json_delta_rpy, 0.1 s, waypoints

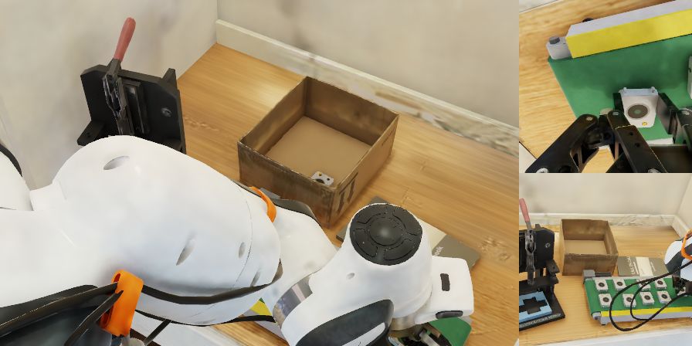R 619 -270 76, 28 -7 -96, 18 98 -1, 37. Camera 149 -369 899, 54 40 -74, 59 -81 0

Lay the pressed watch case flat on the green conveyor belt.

{"arm": {"position": {"x": 8.7, "y": -1.0, "z": -5.8}, "rotation": {"roll": 0.6, "pitch": -1.1, "yaw": 0.5}, "grip": 0.23}}
